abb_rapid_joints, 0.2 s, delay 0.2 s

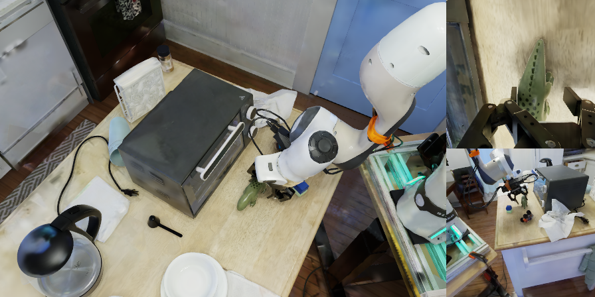R joints -9 13 -13 -146 -77 174 9, 461 -132 34, 26 -25 -93, -67 65 -36, 68. Camera 636 334 955, -8 -56 -83, -99 14 0
MoveAbsJ [-9.3,13.0,-12.7,-145.7,-77.4,174.2,9.3], vmax, fine, tool0;
g_MoveTo 68.0;

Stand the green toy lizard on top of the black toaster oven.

MoveAbsJ [-13.8,12.1,-7.2,-147.3,-58.5,172.8,-9.0], vmax, fine, tool0;
g_MoveTo 73.6;
